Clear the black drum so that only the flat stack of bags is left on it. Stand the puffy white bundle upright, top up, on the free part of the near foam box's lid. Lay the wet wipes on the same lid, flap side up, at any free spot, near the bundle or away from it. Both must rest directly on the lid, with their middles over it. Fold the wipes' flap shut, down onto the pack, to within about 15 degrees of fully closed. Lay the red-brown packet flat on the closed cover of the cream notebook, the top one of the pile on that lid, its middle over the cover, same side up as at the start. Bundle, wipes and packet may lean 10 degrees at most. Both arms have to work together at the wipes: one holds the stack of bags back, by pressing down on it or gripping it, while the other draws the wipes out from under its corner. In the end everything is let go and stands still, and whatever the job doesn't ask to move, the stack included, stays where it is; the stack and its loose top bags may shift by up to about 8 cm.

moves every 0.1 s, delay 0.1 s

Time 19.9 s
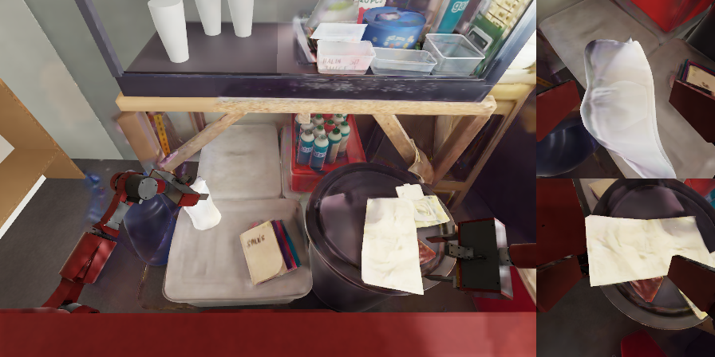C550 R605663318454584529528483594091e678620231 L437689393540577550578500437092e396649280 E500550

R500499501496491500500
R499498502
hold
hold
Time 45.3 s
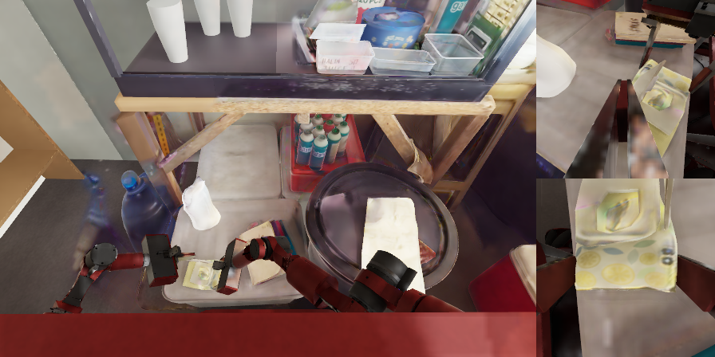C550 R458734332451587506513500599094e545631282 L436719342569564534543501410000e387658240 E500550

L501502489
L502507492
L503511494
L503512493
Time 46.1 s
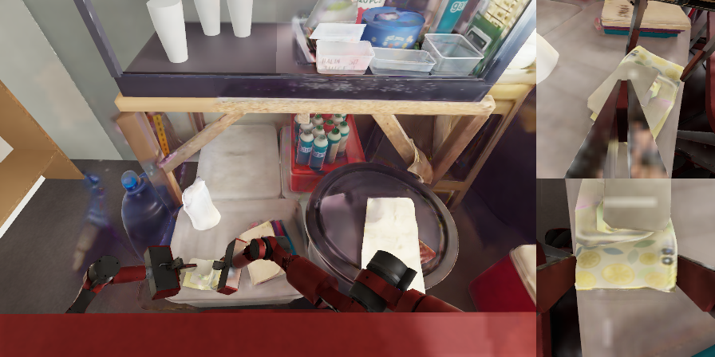C550 R457733332451587506513500599094e546631282 L437726335569564534544501410000e389658234 E500550

R501487500
R502488499
R500491500
R500490500 L500495500
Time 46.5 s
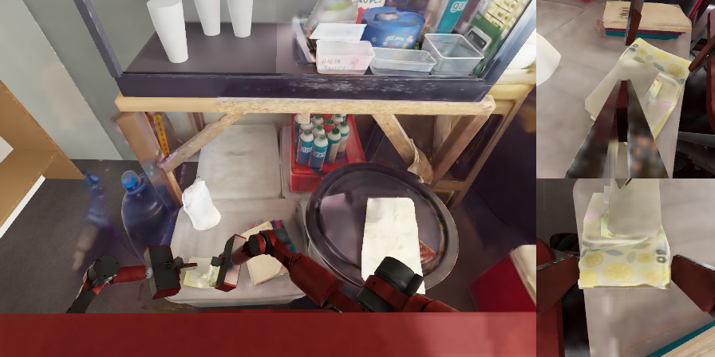C550 R457728333451587507513500599093e550635281 L437725336569564535544501410000e389658234 E500550

R500487500 L500490500
R502483500 L499486500
R504481500 L499483499
R520477501499505498500 L496479497500500500540
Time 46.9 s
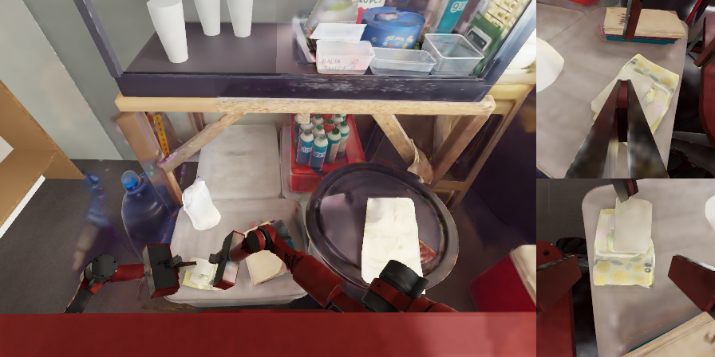C550 R457721332450587507513500599093e554638280 L437721336569564534544501410000e388658233 E500550

R535473501497510496500 L493475496500500500540
R543474500497511495500 L491474495500500501540
R545472501497512495500 L490472495500500501540
R545472501497512495500 L490473495500500500536
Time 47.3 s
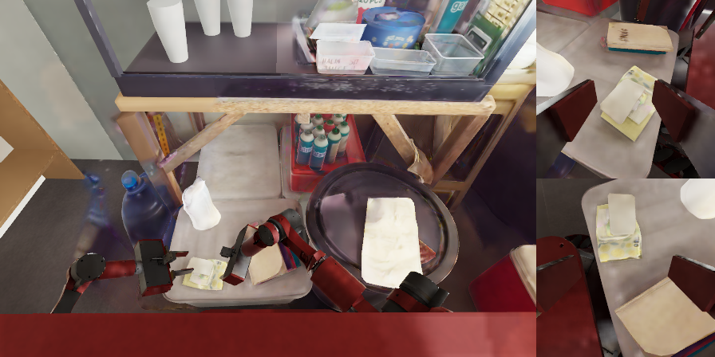C550 R471709332456590510527503596093e565645277 L435709334569564534544501410066e386658230 E500550

R543473501497512495500 L491473496500500500516
R544472500497512495500 L491472495
R543472500497511495500 L491473495
R543472501497511495500 L490472496
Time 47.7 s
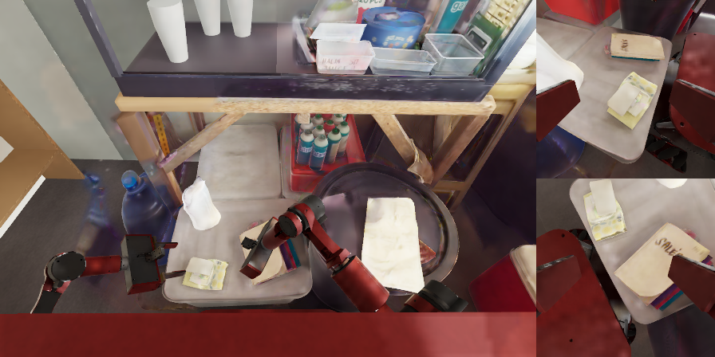C550 R490696332465593512544505589093e574649276 L431697332569564534544501410092e383657229 E500550

R543471501498512495500 L491472495
R543472501498512495500 L491473495
R543472500497512495500 L491473496
R544470501497512495500 L490472496
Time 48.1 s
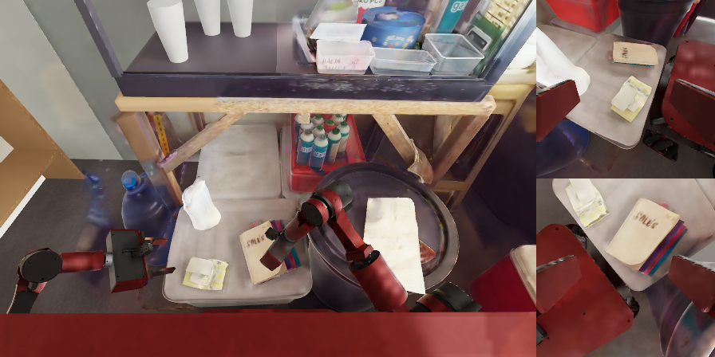C550 R508684332475596513560505580093e579649278 L427685329569564534544501410092e378655228 E500550

R544470502497512496500 L490472496
R542471501497512496500 L491472496
R542471501497512495500 L491473495
R542470501497512495500 L490472496
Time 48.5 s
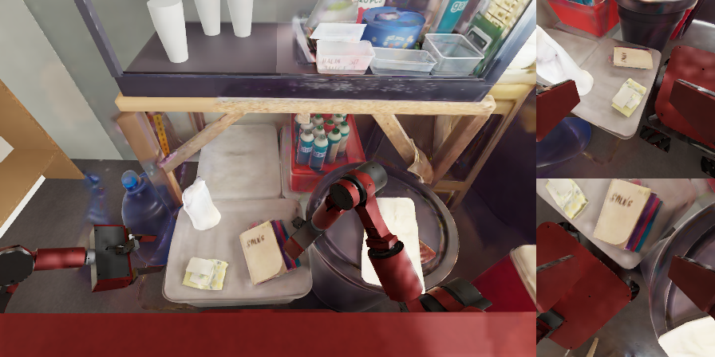C550 R527671332484598512574504567093e583648282 L423674327569564534544500410092e373654229 E500550

R543470501498512495500 L490472496
R535476501498510496500 L493477497
R527481501498508497500 L494482497
R515490501499504498500 L496490499
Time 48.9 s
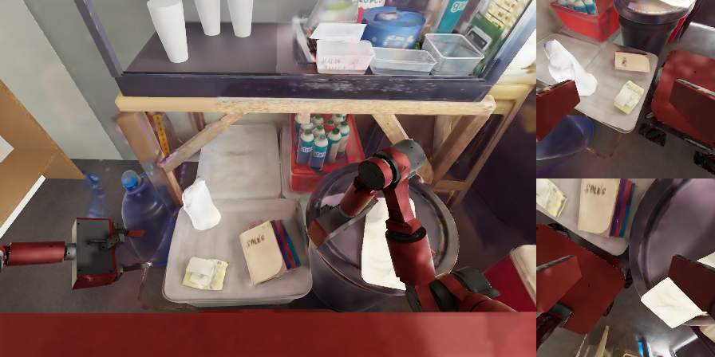C550 R543660332493599510584501554093e586645289 L419663325569564534544500410092e368652231 E500550

R504498500 L499498500
hold
hold
R508505502e507503497
R531517505498500502500e527509490
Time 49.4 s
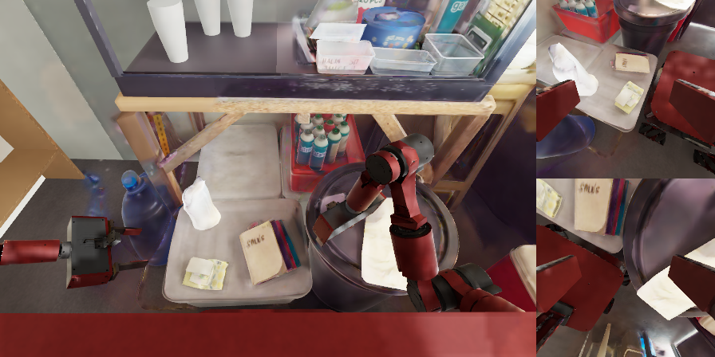C550 R547658333494599510585500552093e589644290 L419661325569564534544501410092e367652232 E500550

R560530508497500503500e550514480
R586537507497501502500e568515470
R604536502e577510462
R611529497500502499500e580504457
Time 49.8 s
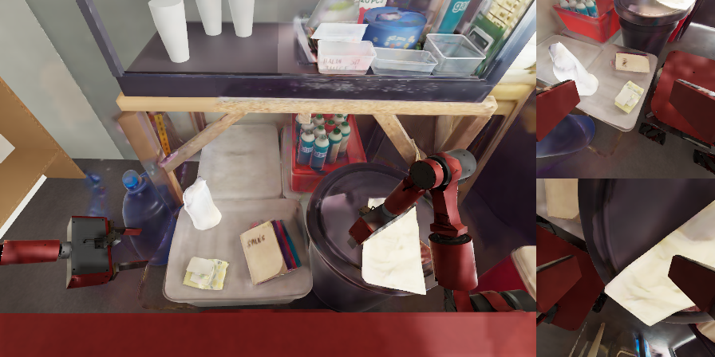C550 R575670336491599507585504553093e610648281 L419661325569564534544501410092e367652232 E500550

R604518493502501498500e572496458
R585508492503500497500e556493464
R553503493502501497500e535493477
R521501497e513497491
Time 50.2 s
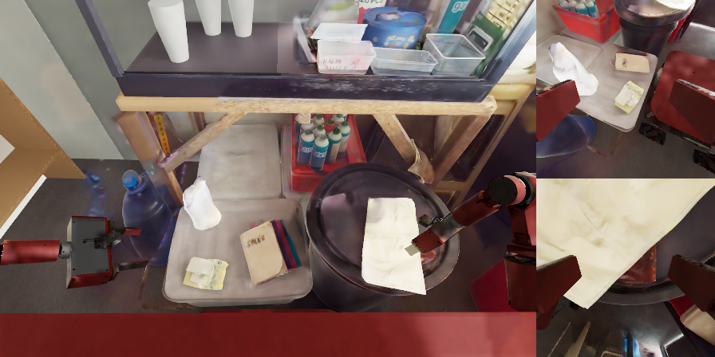C550 R614677334494599510586501551093e637647266 L419661325569564534544501410092e367652232 E500550

R504500499
hold
hold
hold
R503505503500500500460
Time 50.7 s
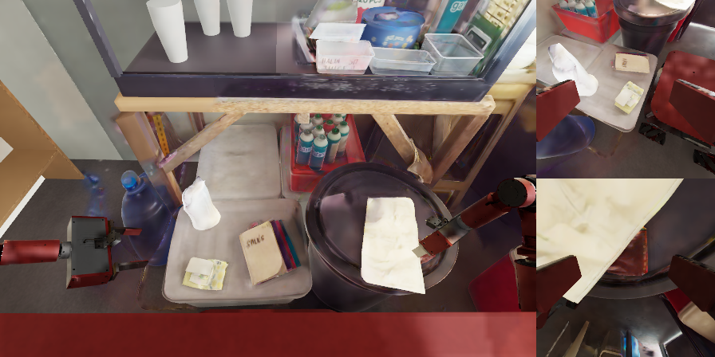C550 R617677333494599510586500551093e640647264 L419661325569564534544501410092e367652232 E500550

R506510505500501500460
R507511504500502500460
R505508503500502500460
R502504501500501500463
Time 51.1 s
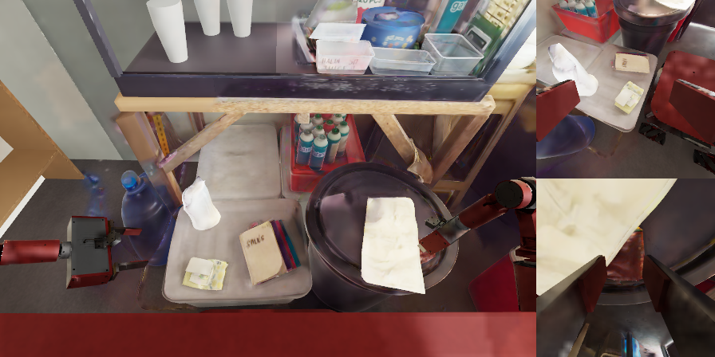C550 R619680335494599510587500550030e640647263 L419661325569564534544501410092e367652232 E500550

R500501500500500500477
R500506500
R500512500
R500514500
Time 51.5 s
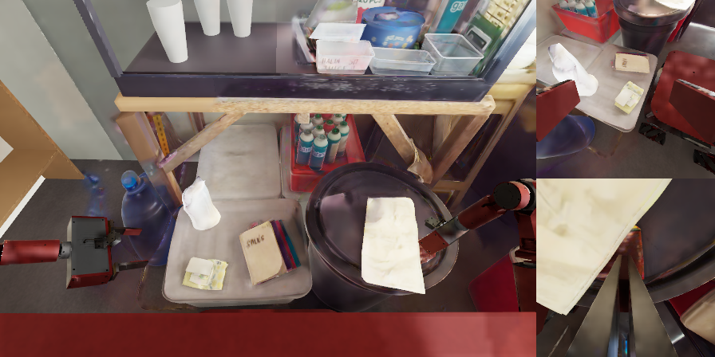C550 R619682336494599511587500549000e640647262 L419661325569564534544501410092e367652232 E500550

R500515500
R500514499
R500514499
R504508504
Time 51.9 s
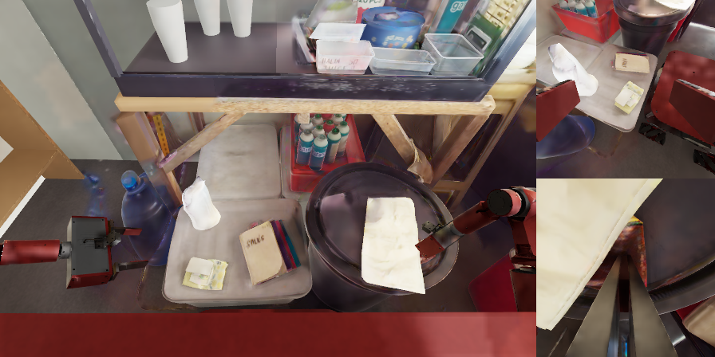C550 R620688335494599511587500549000e639648259 L419661325569564534544501410092e367652232 E500550

R508502509
R509500511
R509500511
R509500510
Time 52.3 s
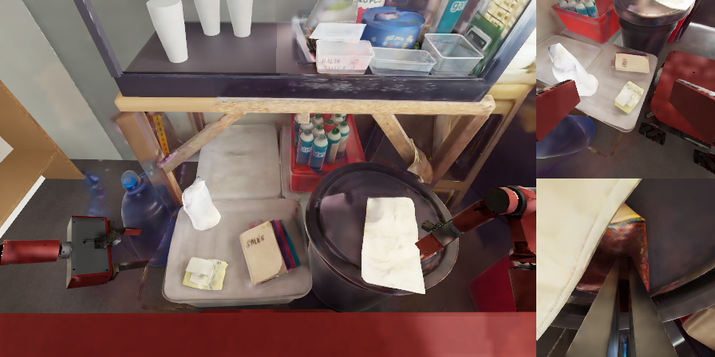C550 R622690338494599510587501549000e640648261 L419661325569564534544501410092e367652232 E500550

R509500510
R509500510
R507500509
R507500509
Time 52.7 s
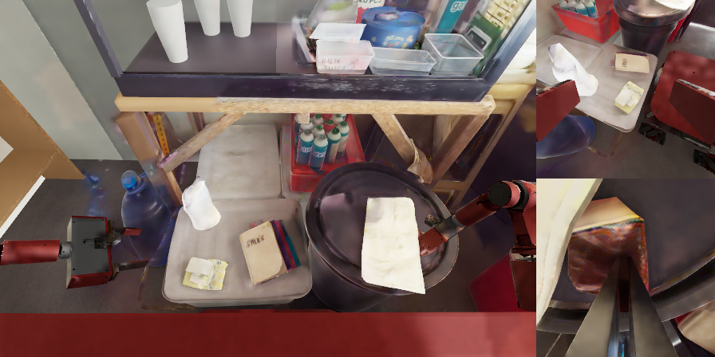C550 R626690343494599510587501549000e641646264 L419661325569564534544501410092e367652232 E500550

R509500510
R510500510
R509500510
R509500511
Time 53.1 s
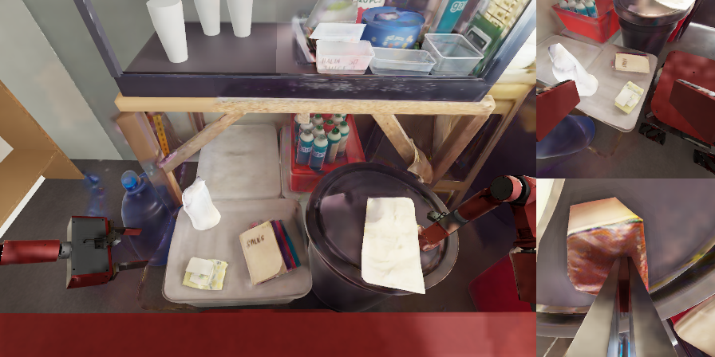C550 R629690347494599510587501549000e642645267 L419661325569564534544501410092e367652232 E500550

R509500510
R509500509
R508500508
R504500505
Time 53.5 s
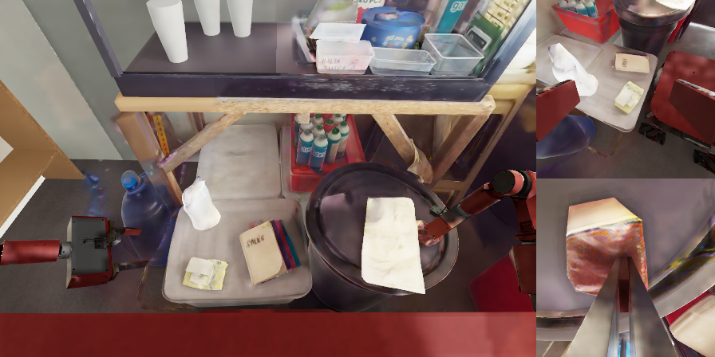C550 R633690351494599510587501549000e643643270 L419661325569564534544501410092e367652232 E500550

R501494502500500500528
R500488500500500500528
R495480495500500500540
R489474491500500500540
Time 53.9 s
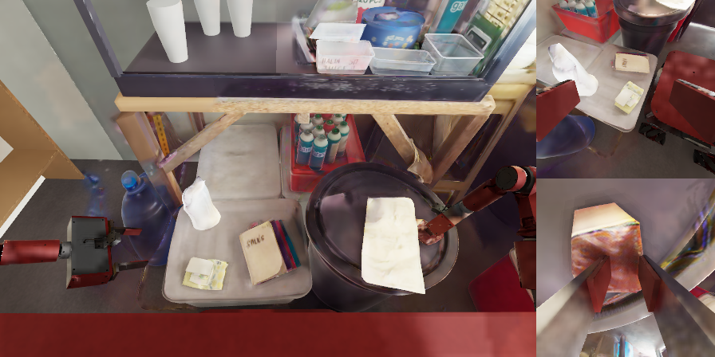C550 R633687351494599510587500550039e643642272 L419661325569564534544501410092e367652232 E500550

R493484494500500500540
R499497499500500500526
R500500500500500500506
hold
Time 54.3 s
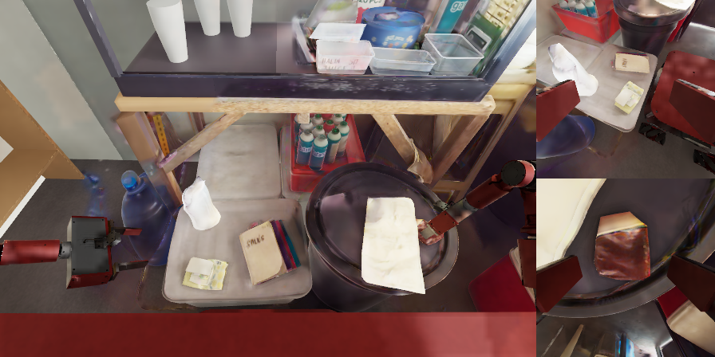C550 R631681349494599510587500550091e643642272 L419661325569564534544501410092e367652232 E500550

hold
R498506500500499500500
R497512501
R496512502500498500500
R497512501
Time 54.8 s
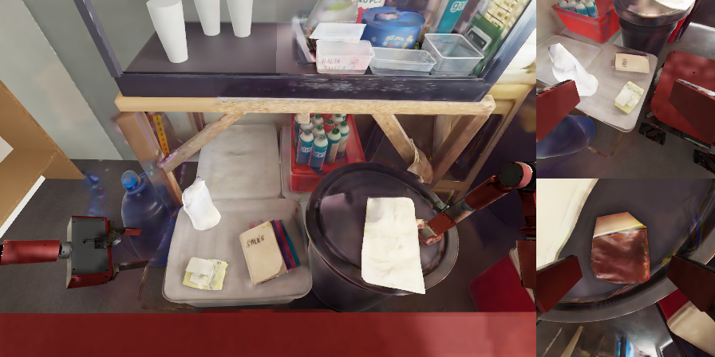C550 R631684350494599510586500550091e643642272 L419661325569564534544501410092e367652232 E500550

R499513501
R499514501
R499514501
R499508501
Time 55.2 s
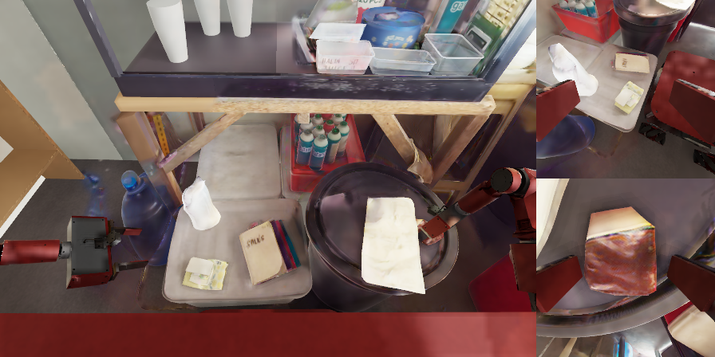C550 R631689351494599510586500551091e642643271 L419661325569564534544501410092e367652232 E500550

R499503500
R500503500
R500502500500500500460
R500501500500500500460
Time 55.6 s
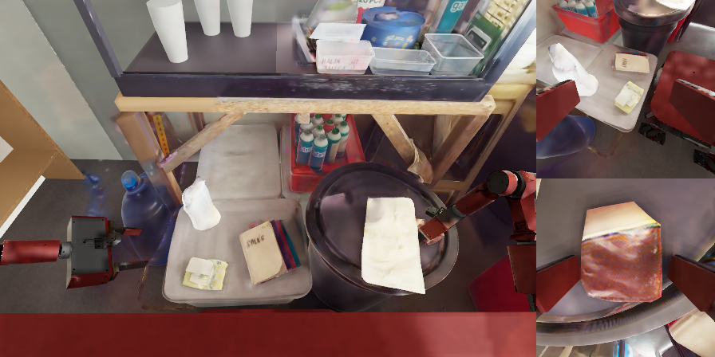C550 R630691351494599510586500551085e641644270 L419661325569564534544501410092e367652232 E500550

R500500500500500500460
R499500500500500500460
R500500500500500500460
R500496500
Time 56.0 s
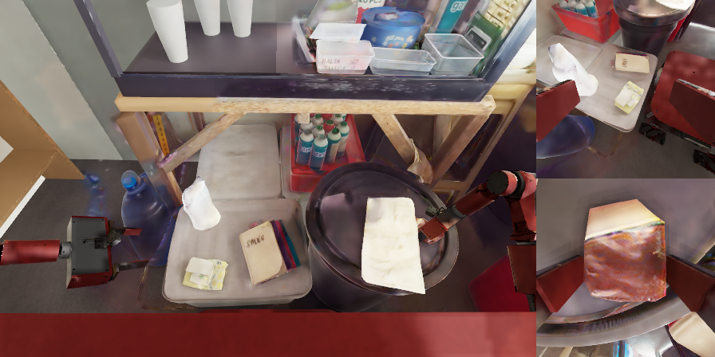C550 R630691351494599510586500551080e641644270 L419661325569564534544501410092e367652232 E500550

R500493500
R500487500
R500482500
R500473501
R500466501
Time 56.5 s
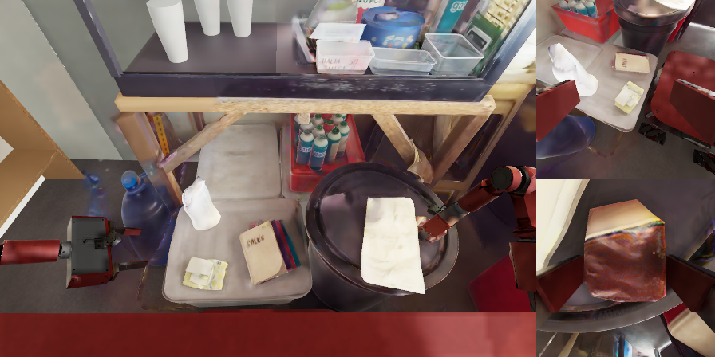C550 R630686350494599509586500552080e642643272 L419661325569564534544501410092e367652232 E500550

R486467494501496500490
R472473487501491500490
R465472483500488500490
R460469481500487500490
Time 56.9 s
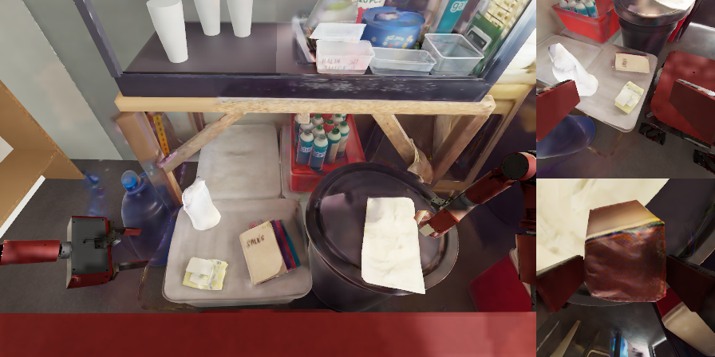C550 R623672347493599509581500559079e641641276 L419661325569564534544501410092e367652232 E500550

R459468481500487500490
R458468481500487500490
R461469482500487500490
R463471483500488500490
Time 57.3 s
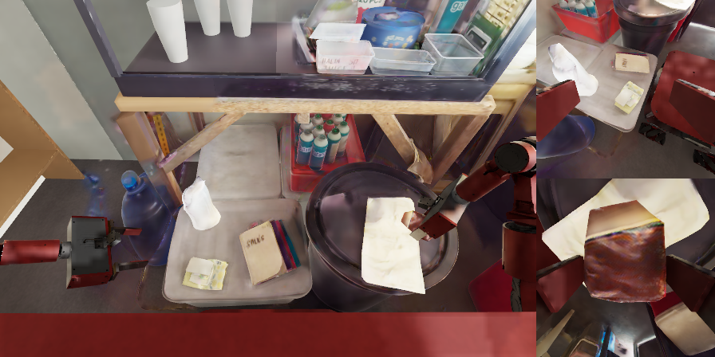C550 R605658338491599507568500574079e634641284 L419661325569564534544501410092e367652232 E500550

R461470482501488500490
R459469481501487500490
R463471483500488501490
R466474485500489501490e478486527
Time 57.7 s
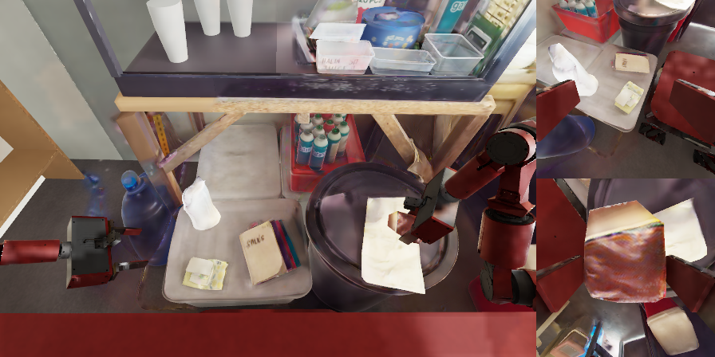C550 R588645330490599506553500585079e624638294 L419661325569564534544501410092e367652232 E500550

R481486492500494500490e492490516
R496496498
hold
hold
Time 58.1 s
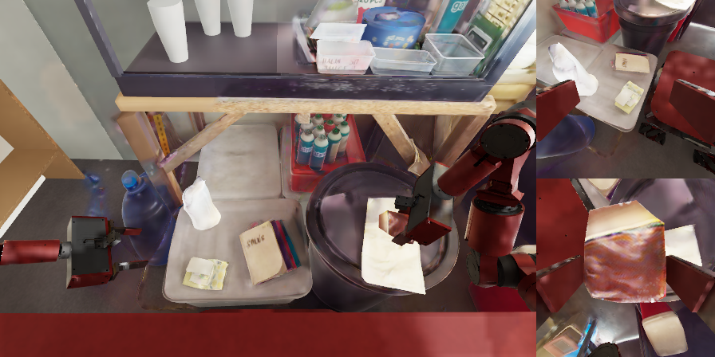C550 R581640327489599506546500589079e618635300 L419661325569564534544501410092e367652232 E500550

hold
R497501502e499500500
R490503507499500502490e495501501
R480506513498500504490e490502501
R470510518498500506490e485502502
R461514522497500507490e481502502
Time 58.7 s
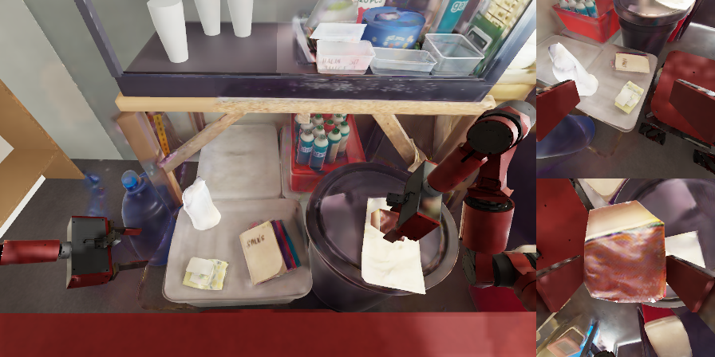C550 R575642331485599503546504588079e615635301 L419661325569564534544501410092e367652232 E500550

R453518526496500507490e476502503
R447523528495501507490e472502503
R443529528495501507490e470501502
R439535527497501506490e468501501
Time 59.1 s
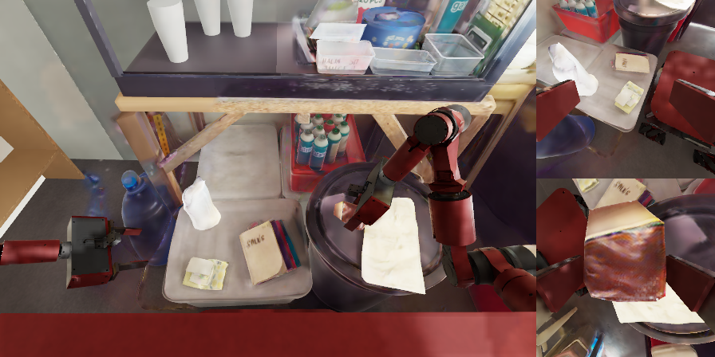C550 R555651343475597497546515587079e605636301 L419661325569564534544501410092e367652232 E500550

R437542525496502504490e465500500
R438547521497502502490e464499500
R439552516498502500490e464498498
R444556511e464497497
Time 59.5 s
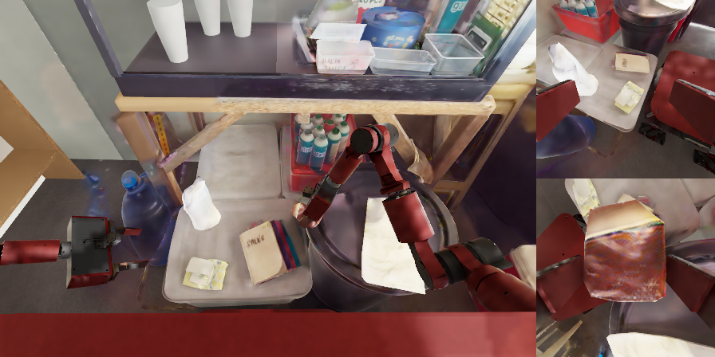C550 R528671353470595494548521585079e590636301 L419661325569564534544501410092e367652232 E500550

R448558507500501497490e464496496
R455560502501500495490e464495495
R463558498503499495490e467496494
R469556495503499494490e469495493
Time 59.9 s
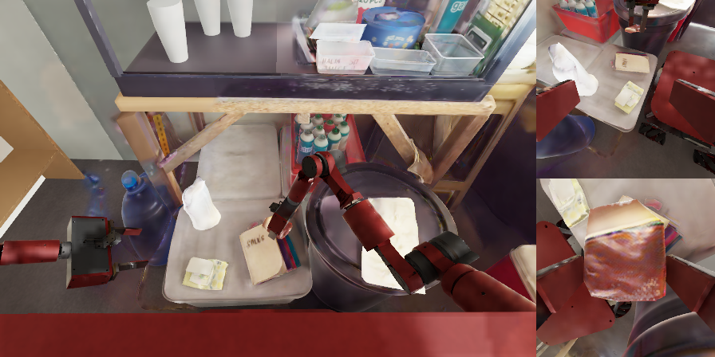C550 R508696356475597495550518585079e576634299 L419661325569564534544501410092e367652232 E500550

R476551494504498494490e470494493
R482544494505497494490e474495492
R488539493504497494490e477495493
R492532494504497495490e481496494
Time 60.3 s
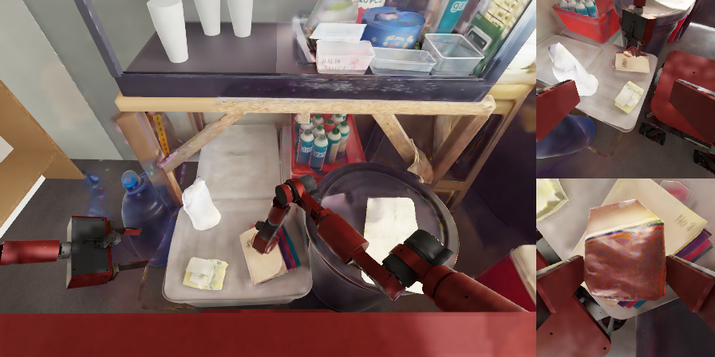C550 R499718353484599500549508587080e564632297 L419661325569564534544501410092e367652232 E500550

R496525494504498496490e486498494
R497516496503498497490e491499495
R499510498e494498498
R499503499e498499499
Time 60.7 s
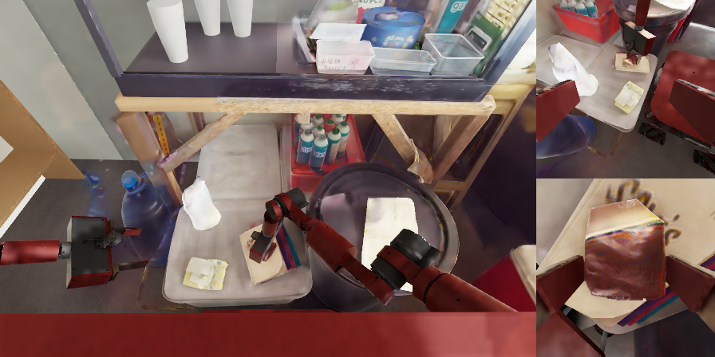C550 R497727351489599505546501589080e558631295 L419661325569564534544501410092e367652232 E500550

hold
hold
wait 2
R500500500500500500514
R500500500500500500513
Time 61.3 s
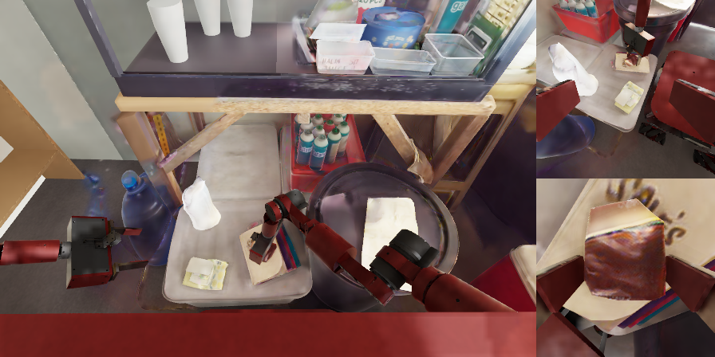C550 R497728351490599505546500589082e558631294 L419661325569564534544501410092e367652232 E500550

R500500500500500500507
hold
hold
hold
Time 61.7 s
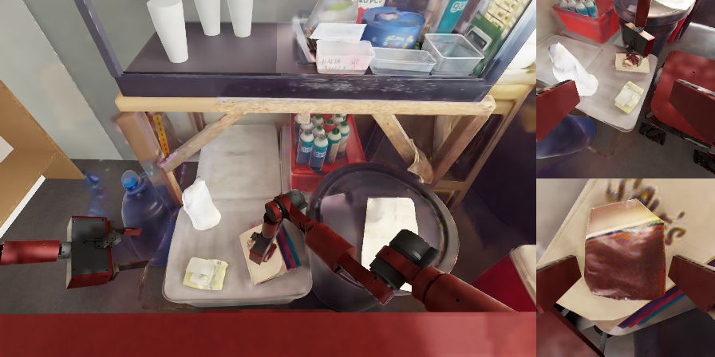C550 R497728351490599505546500589093e558631294 L419661325569564534544501410092e367652232 E500550

R500496500
R501492500
R501479500
R500467501
R501456501
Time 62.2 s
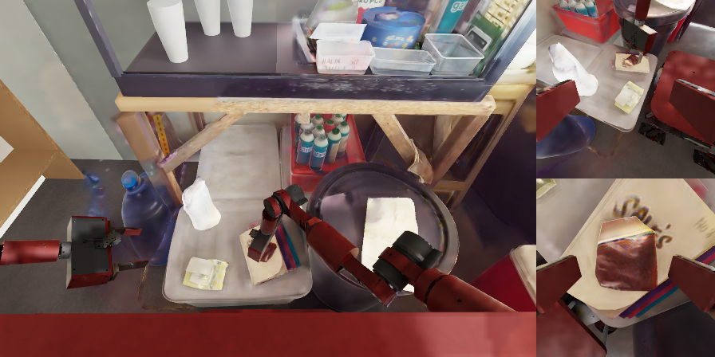C550 R496720352489599505546500589093e560632294 L419661325569564534544501410092e367652232 E500550

R501448500
R501458501
R500473501
R500486501
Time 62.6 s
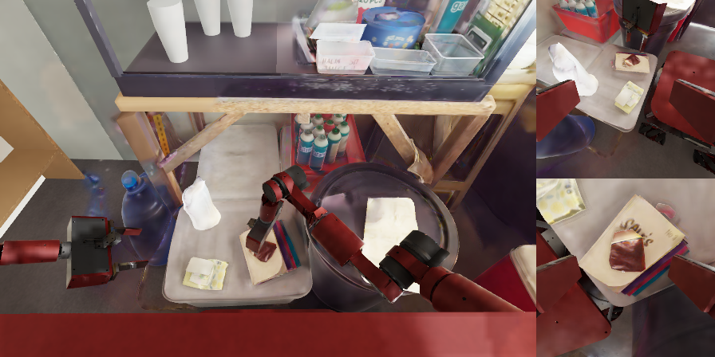C550 R496702351489599505545501589093e563633296 L419661325569564534544501410092e367652232 E500550

R500497501
hold
hold
hold
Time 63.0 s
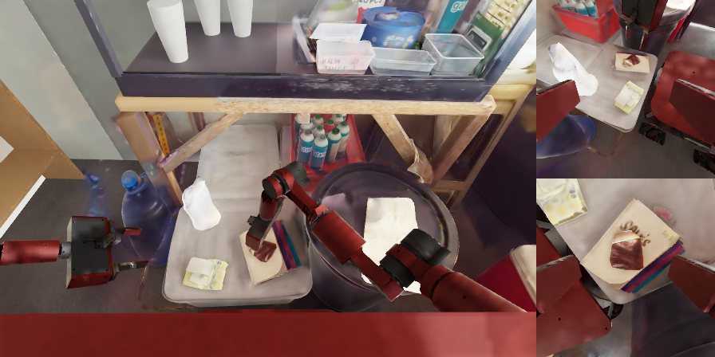C550 R496700351489599505545500589093e563632296 L419661325569564534544501410092e367652232 E500550

hold
hold
hold
hold
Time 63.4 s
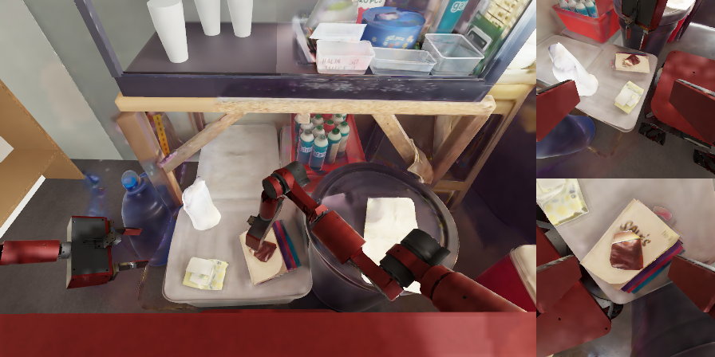C550 R496700351489599505545500589093e563632296 L419661325569564534544501410092e367652232 E500550

hold
hold
hold
hold
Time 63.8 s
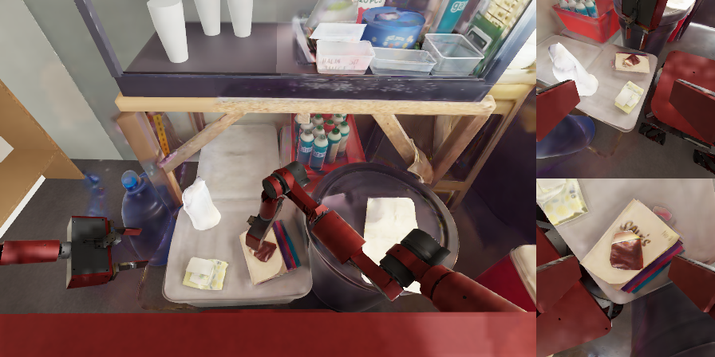C550 R496700351489599505545500589093e563632296 L419661325569564534544501410092e367652232 E500550

hold
hold
hold
hold
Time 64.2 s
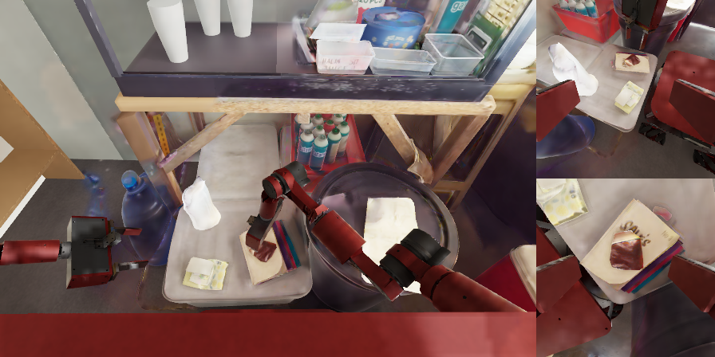C550 R496700351489599505545500589093e563632296 L419661325569564534544501410092e367652232 E500550

done
